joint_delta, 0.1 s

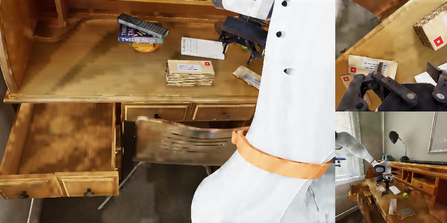R joints -11 34 -19 -106 15 138 10, 571 -310 104, 2 -2 -100, 75 66 1, 88. Camera -70 233 713, 58 -29 -76, -32 -94 11

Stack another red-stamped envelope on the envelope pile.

R468508512518485495401501
